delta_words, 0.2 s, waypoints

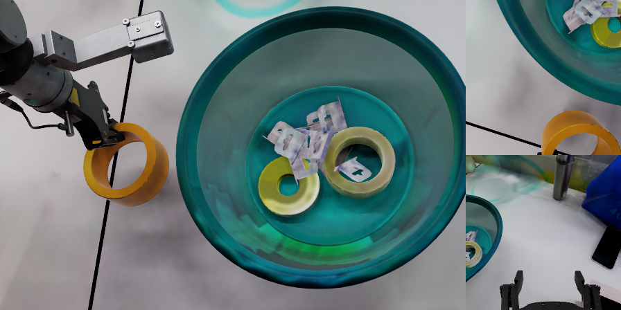R 251 473 167, -22 59 78, 96 -1 29, 70. L -350 629 274, 2 100 1, 28 0 -96, 12. Camera 724, -27 91 32, 96 28 0

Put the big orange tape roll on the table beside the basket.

L left 2 down 23 near 2 tipaway 0 close 12
